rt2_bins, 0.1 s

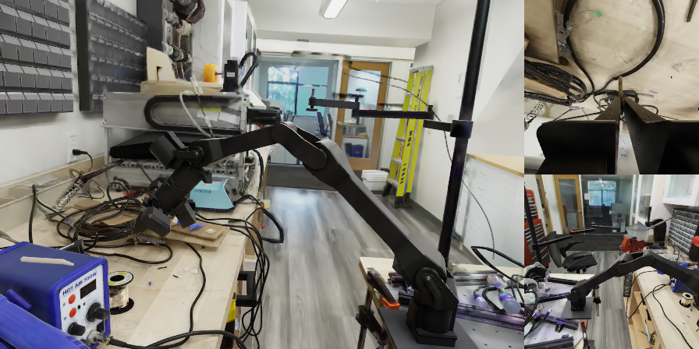R 593 -174 78, 65 6 -76, -27 95 -15, 3. Camera 285 562 381, 4 -98 -21, -100 -6 6

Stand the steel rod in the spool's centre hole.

0 127 144 132 132 126 127 255
